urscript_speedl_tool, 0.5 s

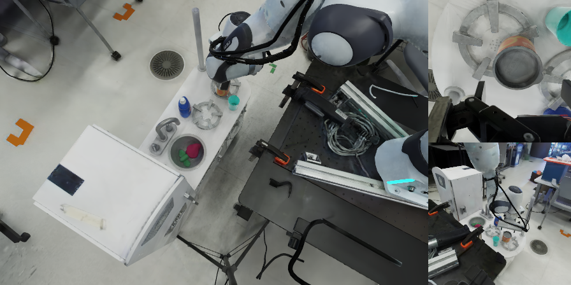R 34 943 552, -13 99 0, -5 0 -100, 87. Camera 1060, 0 96 28, 100 0 0

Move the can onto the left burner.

speedl(in_tool([0.019, -0.004, 0.073, -0.23, 0.03, -0.36]), a=5)
rq_move(0)
